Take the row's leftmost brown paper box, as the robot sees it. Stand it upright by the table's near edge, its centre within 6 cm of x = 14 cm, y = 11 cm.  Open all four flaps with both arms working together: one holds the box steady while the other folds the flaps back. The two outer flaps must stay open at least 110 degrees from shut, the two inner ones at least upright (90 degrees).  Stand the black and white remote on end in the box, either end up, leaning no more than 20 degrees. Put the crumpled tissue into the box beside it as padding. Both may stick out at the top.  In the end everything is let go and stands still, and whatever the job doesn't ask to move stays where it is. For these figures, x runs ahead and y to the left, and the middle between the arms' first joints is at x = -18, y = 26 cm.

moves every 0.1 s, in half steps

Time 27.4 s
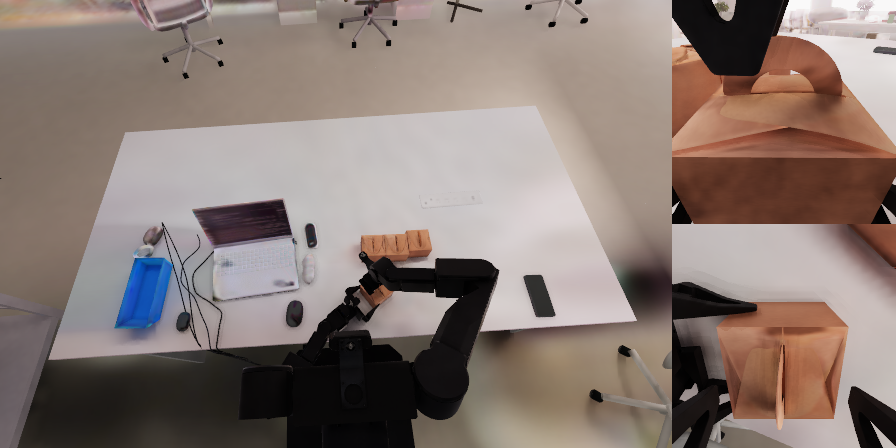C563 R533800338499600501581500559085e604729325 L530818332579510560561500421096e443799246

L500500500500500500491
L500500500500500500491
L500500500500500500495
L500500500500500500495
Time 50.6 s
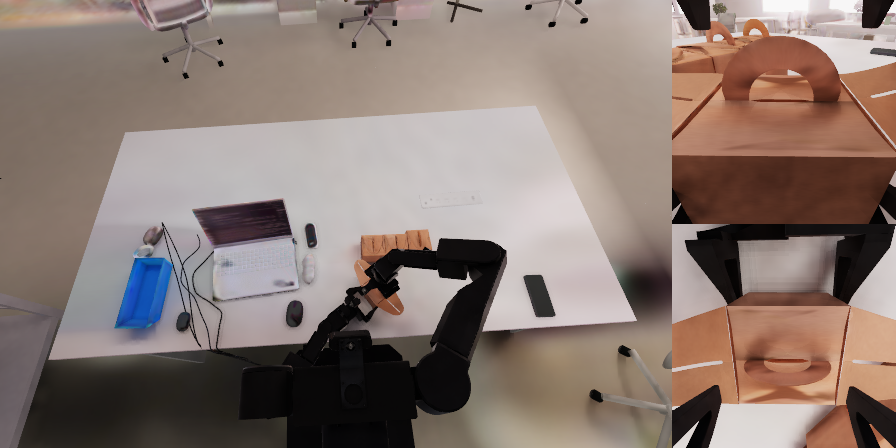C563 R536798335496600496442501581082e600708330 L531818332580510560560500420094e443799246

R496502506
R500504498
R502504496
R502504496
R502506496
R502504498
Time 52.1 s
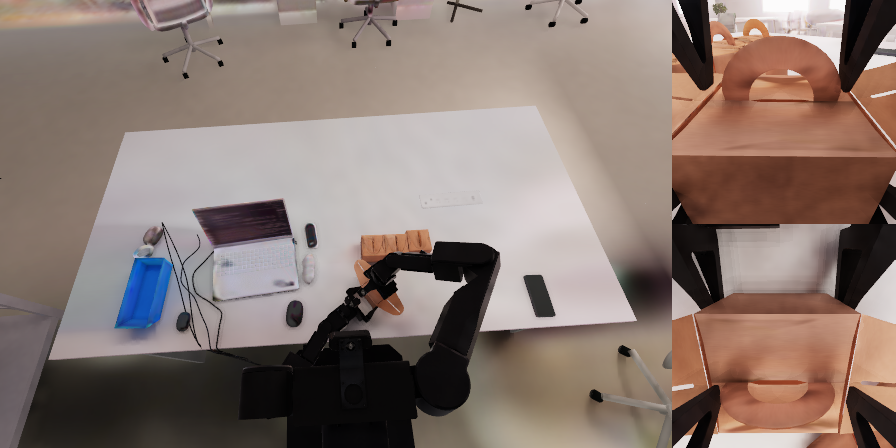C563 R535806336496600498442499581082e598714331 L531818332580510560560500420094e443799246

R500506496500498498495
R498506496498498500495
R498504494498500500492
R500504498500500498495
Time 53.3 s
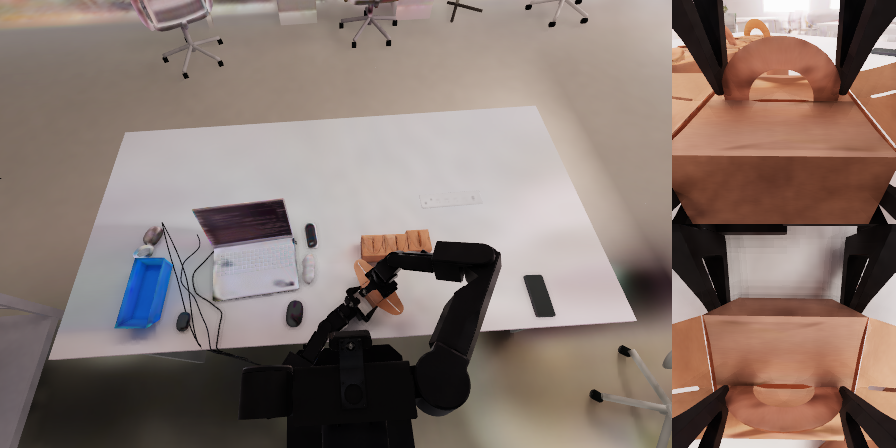C563 R536806336490599492440501580070e600713330 L531818332579510560560500420094e443799246

R515458515478502531500
R523456519478502531500
R529462522478504531500
R535468526480504531500
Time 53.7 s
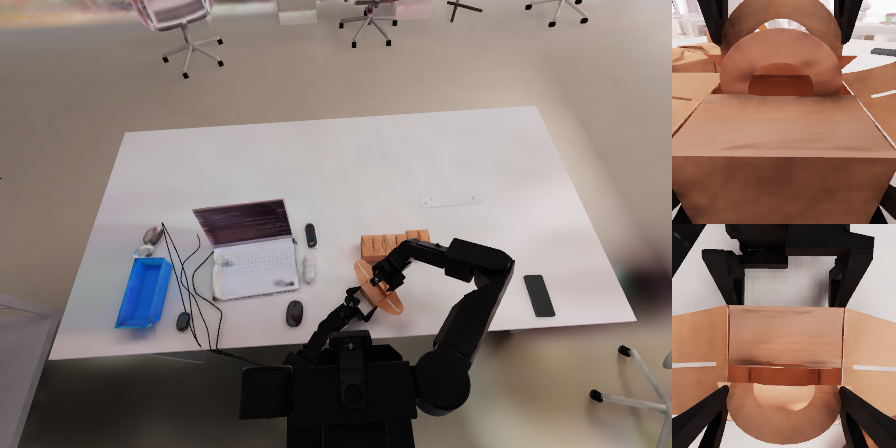C563 R538799338468591475439500579070e607712326 L531818332580510560560500420094e443799246

R538476532480506531500
R540486532478508531500
R542494534478508529500
R546500537479508527500
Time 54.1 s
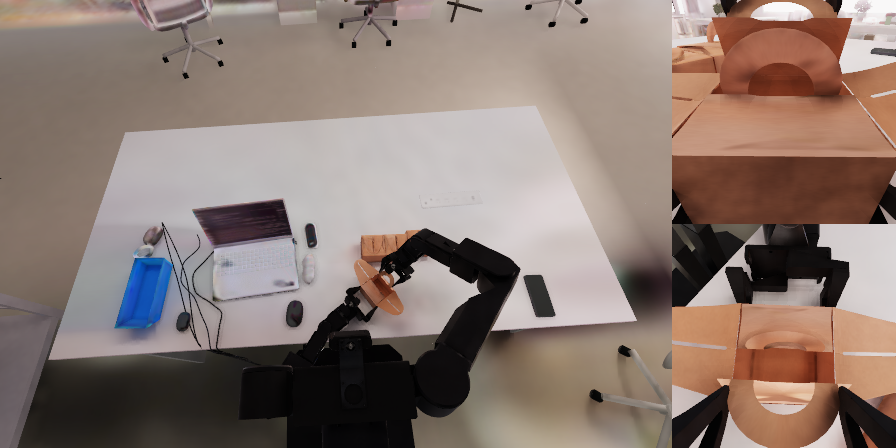C563 R543796341447574459438499579069e611715323 L531818332580510560560500420094e443799246

R535504528489508513500
R521506517498508500500
R511504511502504498515
R510502509502504498515
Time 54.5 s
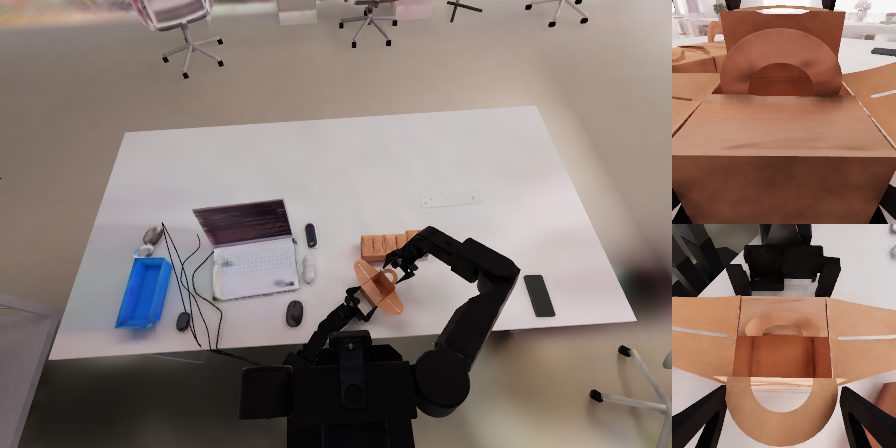C563 R546797344443571459441499580077e612716322 L531818332579510560560500420094e443799246

R508502506500502498510
R504498500
R504500500
hold
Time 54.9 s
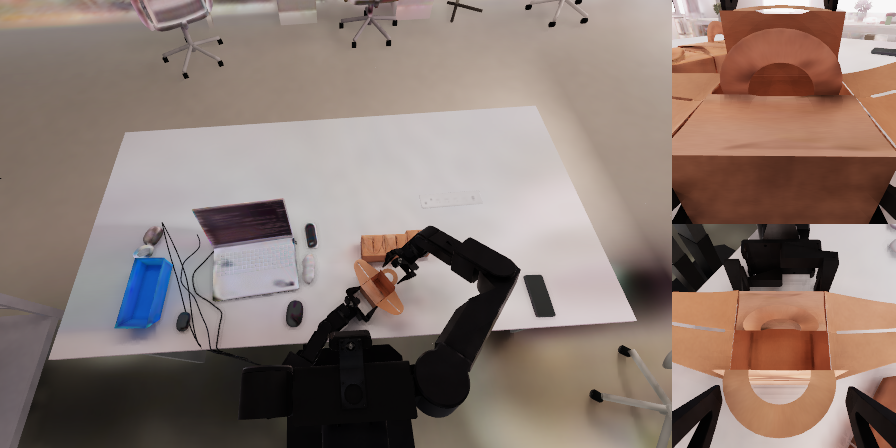C563 R547797345443572459441499581081e612716322 L531818332579510560560500420094e443799246

R483480487509500488500
R463462472517500477500
R438462459519494483500
R438488457519492483500
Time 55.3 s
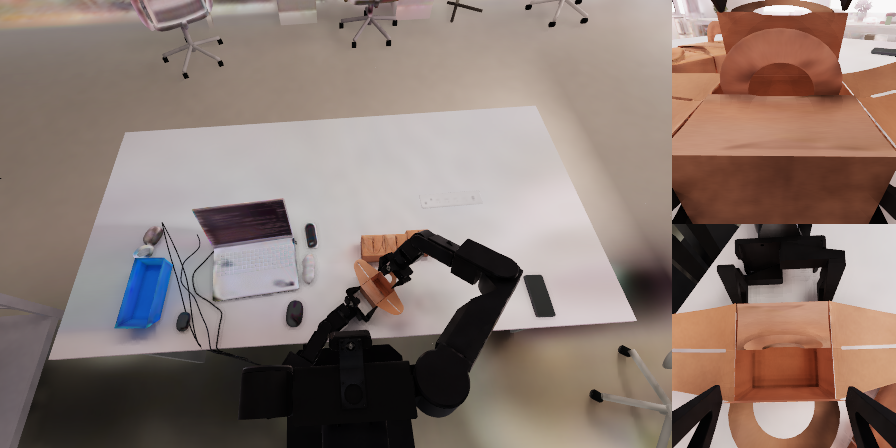C563 R541795340456584469444501583081e612715322 L531818332579510560560500420094e443799246

R452498463513492487500
R464518464509490486500
R473534479513496485500
R502522496511496485500
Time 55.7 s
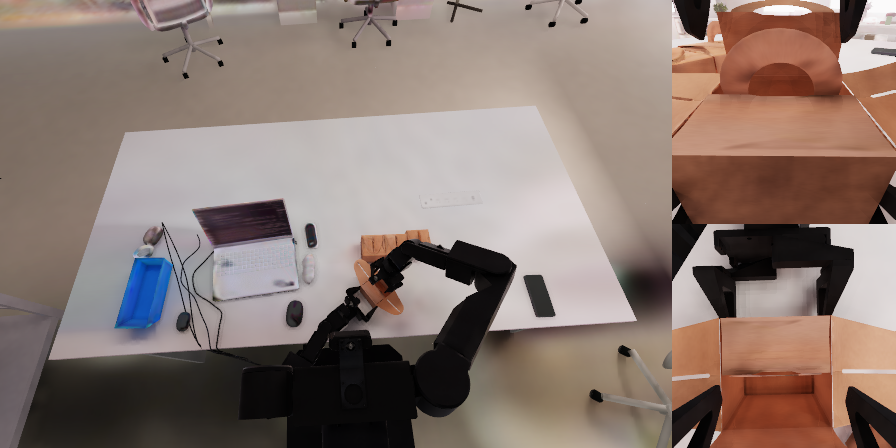C563 R535800337466591477443499582081e609715324 L531818332579510560560500420094e443799246

R528502510509494484500
R546502531513498483500
R552500545515500483500
R562512547513502483500
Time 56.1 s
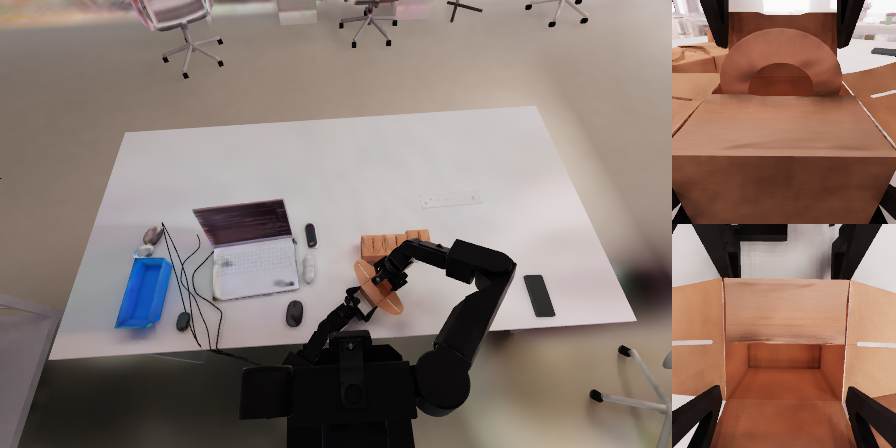C563 R543802341477596483440500580081e608713325 L531818332579510560560500420094e443799246

R565520550513504483500
R519498515513504483500
R475474483513502481500
R450462463511494487500
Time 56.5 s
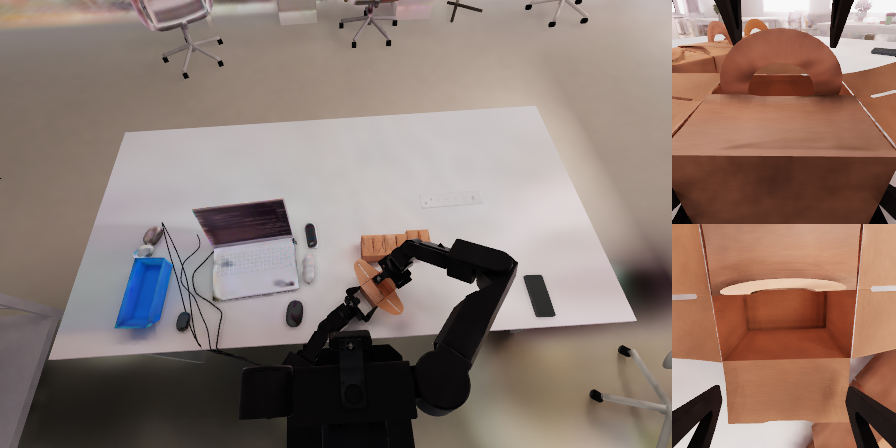C563 R548803344490599492445501583081e608712325 L531818332579510560560500420094e443799246

R438486459509490490500
R440512453507492490500
R448524455502494494500
R456528456500492496500
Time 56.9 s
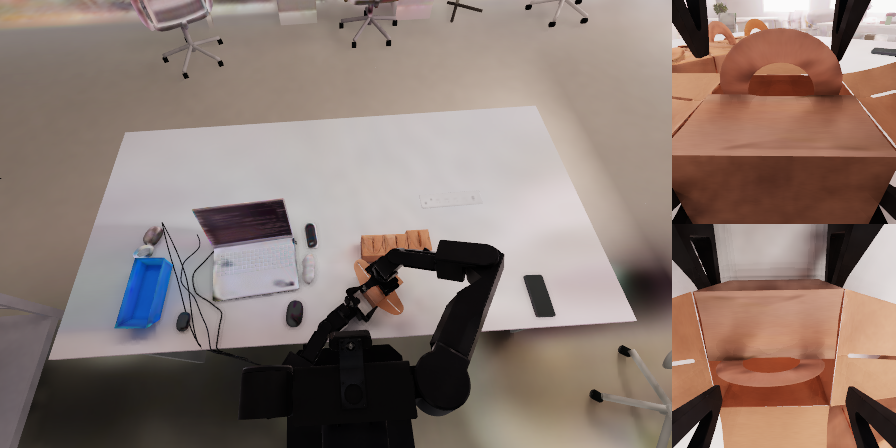C563 R537802339497600500443498582081e601712330 L531818332579510560560500420094e443799246

R482528471
R489524479
R496514492
R498506494
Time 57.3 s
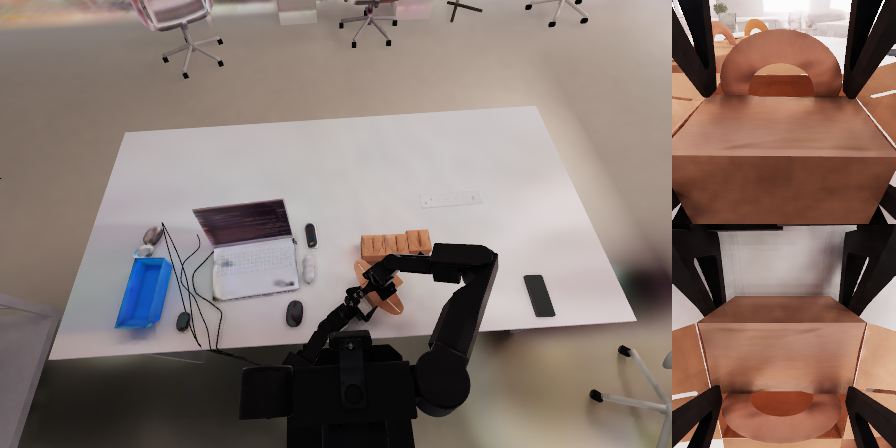C563 R535807336498600499441500581081e598716331 L531818332579510560560500420094e443799246

R498500498500500500495
R498500498500500500495
R498500498498498500495
R498500498498498500492
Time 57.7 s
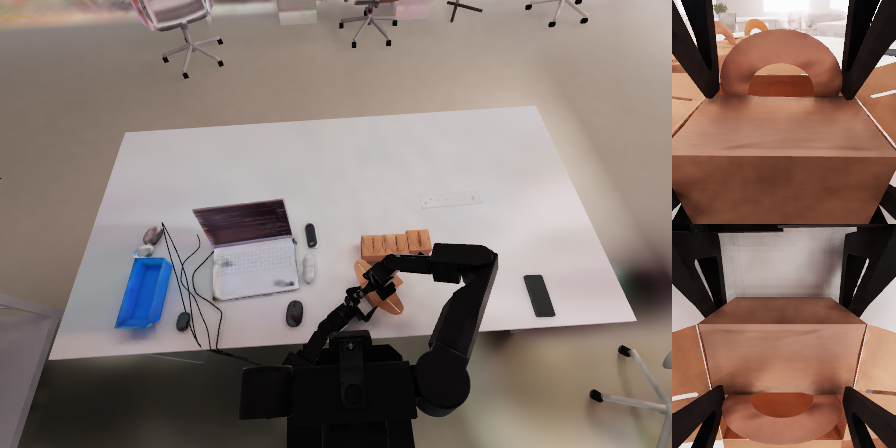C563 R535807335498600499441500581075e598716331 L531818332579510560560500420094e443799246

R498500500500500500495
R498500502502500500492
R498500502500500500495
R498498500500500500495
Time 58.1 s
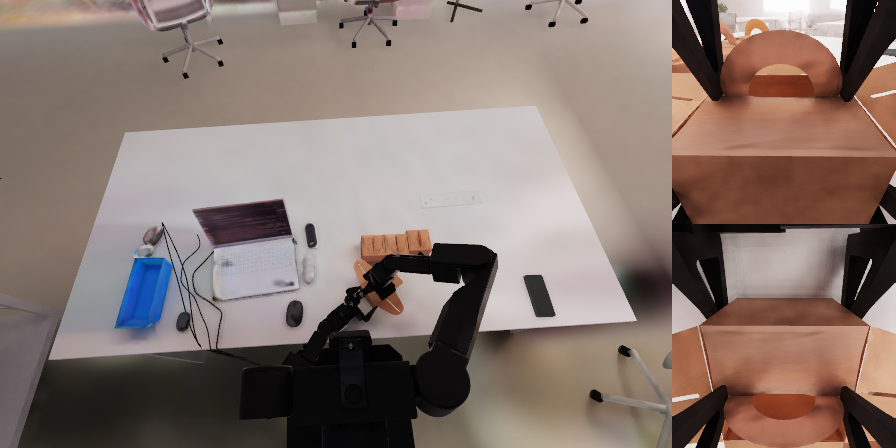C563 R535807335498600499441500581073e598716331 L531818332579510560560500420094e443799246

R496480500504500494506
R490464495509500488500
R485458489511498489500
R481460485511496489500
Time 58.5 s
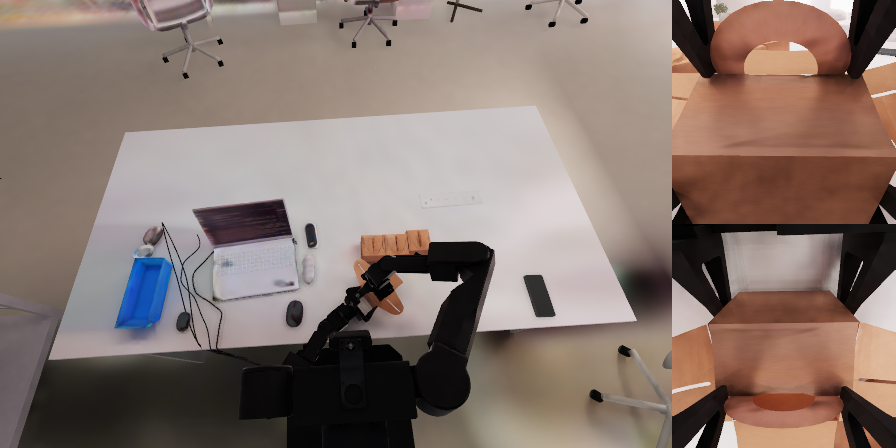C563 R533803334507600505443501582073e595714333 L531818332579510560560500420094e443799246

R475466481511496487500
R471470478511494489500
R473478479506494492500
R479484481502496496500
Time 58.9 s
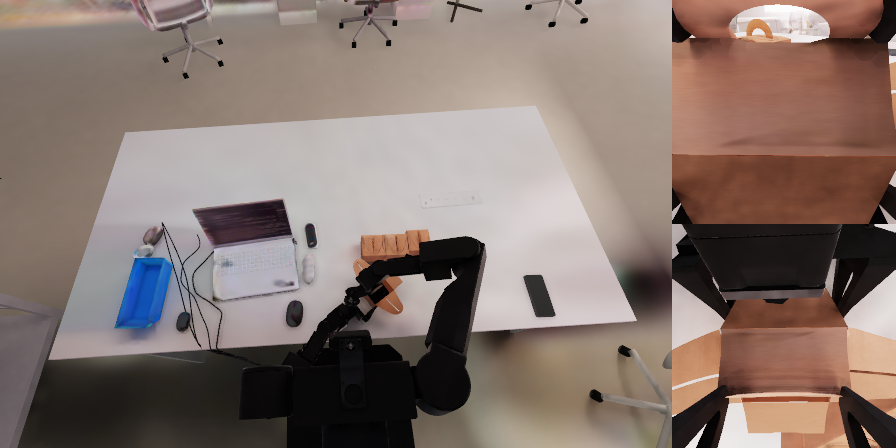C563 R530798332517598512443500582072e588712336 L530818332579510560561500420094e442798246

R483490483502496496500 L504500496
R483492483502496496500e467482512 L504500498
R481492483502496496500e463478514
R487494485 L504500498
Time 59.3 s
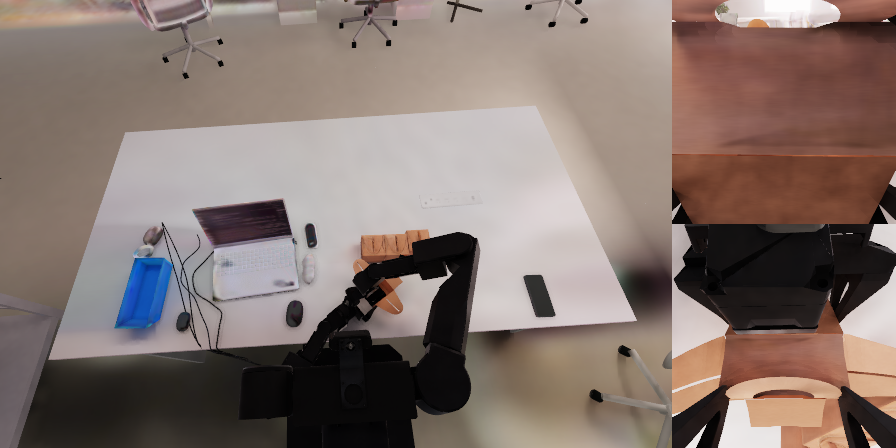C563 R527797331520597515442500582072e583709338 L530818332579510560561500421094e442798246

R492498492 L504500496
R498500494 L504500496
R498500494 L504500496
R498500494 L504500498
R498500494 L504500498
R498500494 L504500498
R498500494 L504500496
R498500494 L504500496
R498500494498498502514 L504500496
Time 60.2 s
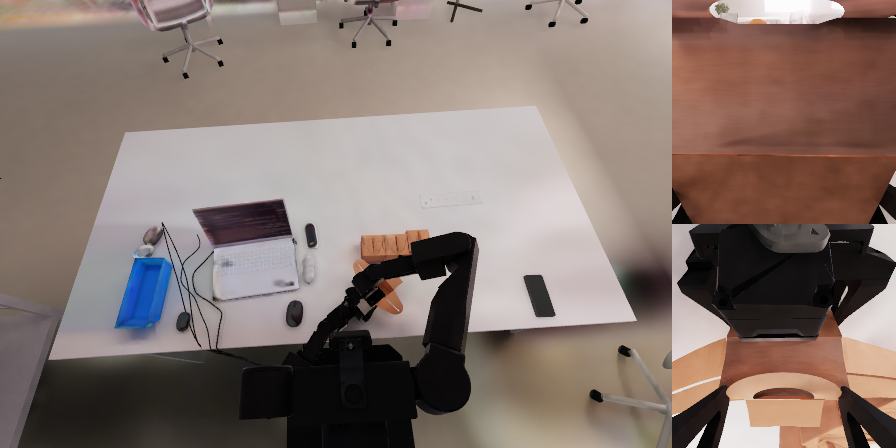C563 R527797330520597514442500581073e583709338 L530818332579510560561500421094e442798246

R498500494498498500513 L504500498
R500498496500498500509 L504500498
L504500496
L504500496
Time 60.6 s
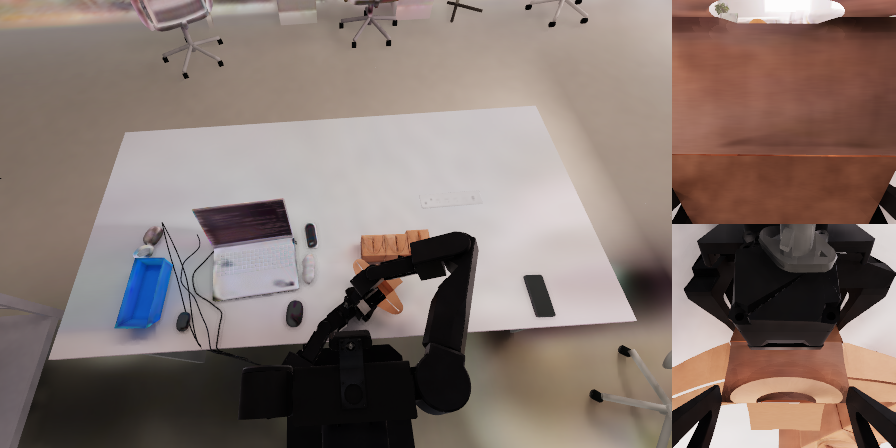C563 R526797329519597514441500581082e583709338 L530818332579510560561500421094e442798246

L504500498
R515492513491502512500 L504500498
R531484524481502525500 L504500496
R550488545482508527500 L504500496
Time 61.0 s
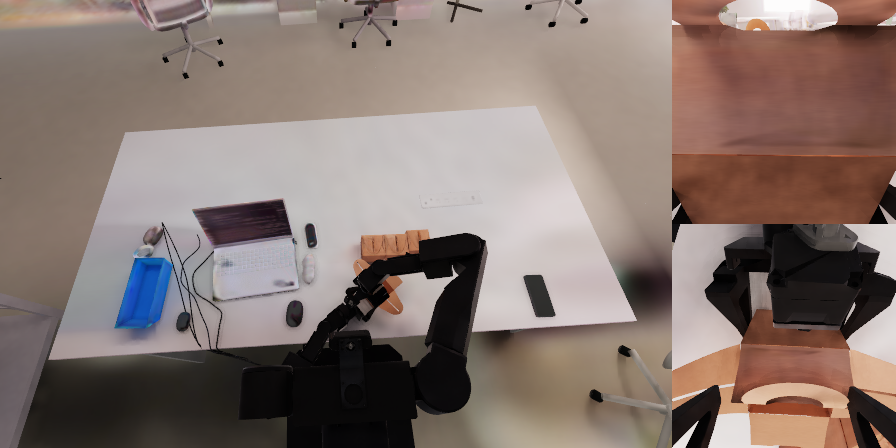C563 R529796329507600503439502579083e590708335 L530818332579510560560500420094e442798246

R549500549484508527500
R534518540482508527500
R530528540484510527500
R515538521482508527500
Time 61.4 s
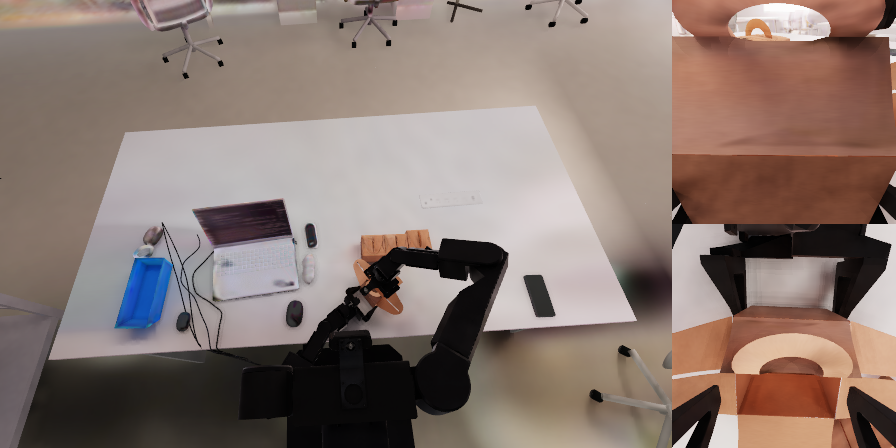C563 R535799334486598489438500579083e602709329 L530818332579510560560500420094e442798246

R500538508481508525500
R474514493487506519500
R463492484491506512500
R449488471495502510500 L502500498500500500514
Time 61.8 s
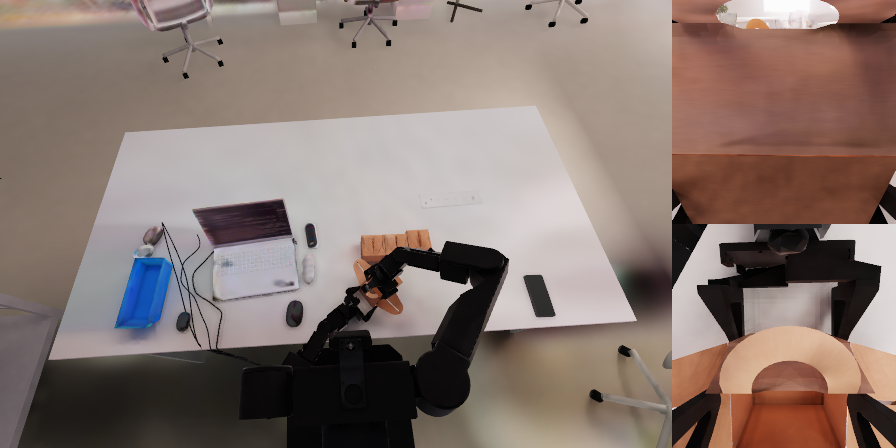C563 R531801332474595481442501581083e604715328 L530818332579510560561500420095e442798246

R442500463498498506500 L502500500502500500506
R458504470498496504500 L489498487
R481502483 L481482479
L464474464
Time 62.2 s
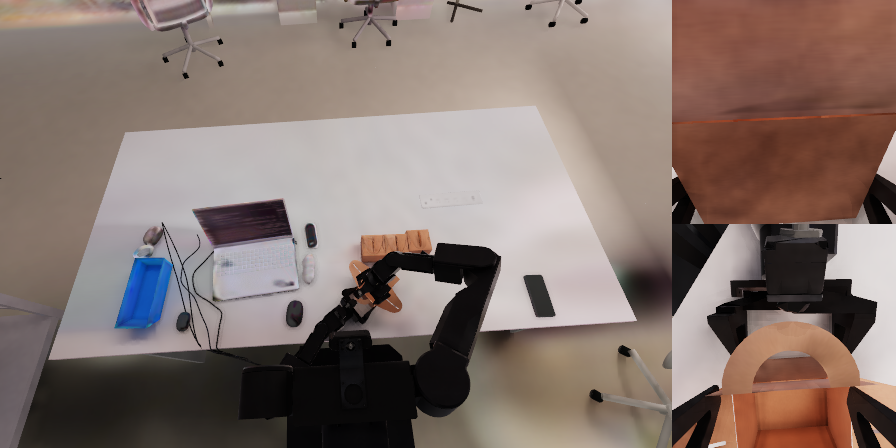C563 R524801327473594480440500580083e601717330 L525822330579513560561501421098e439798244

L453472451
L466470464502500494500
R496506498 L470458470506504498500
R490514493498502502500 L466442470508508500500
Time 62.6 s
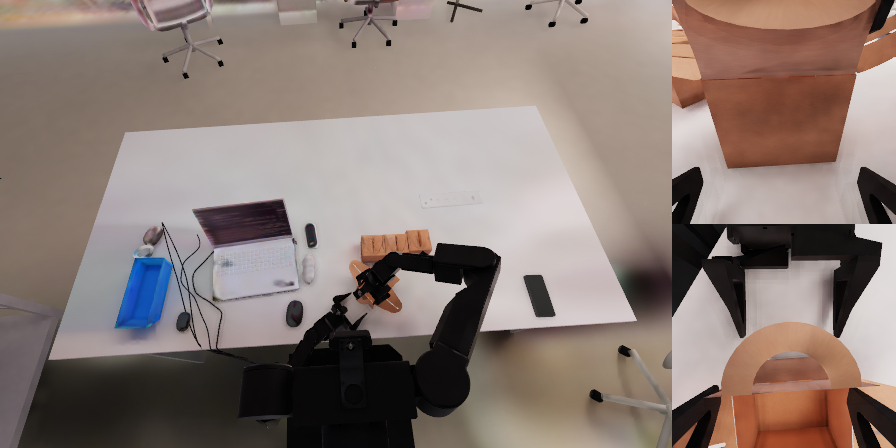C563 R524802327473594480441500581083e600717330 L516820323579515559559502420098e430795237

R488516491 L454438465510508503500
R486520493 L459436478513514513500
R480522491500498502500 L477422489515522519500
R496490500 L488416507519522515500
